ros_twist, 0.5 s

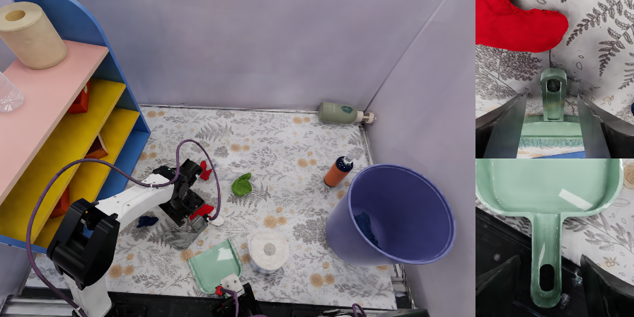R 54 -38 37, 63 34 -70, 48 -88 0, 62. L 341 157 13, 0 0 -100, -76 64 0, 49. Camera 48 -37 864, 49 0 -87, 2 -100 2

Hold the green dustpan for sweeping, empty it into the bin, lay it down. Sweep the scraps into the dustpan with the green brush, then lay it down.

right_twist: {linear: {x: -0.001, y: 0.000, z: 0.003}, angular: {x: 0.00, y: 0.00, z: -0.01}}
right_gripper: {position: 0.008}
left_twist: {linear: {x: -0.004, y: 0.002, z: 0.001}, angular: {x: 0.01, y: 0.03, z: 0.00}}
left_gripper: {position: 0.000}
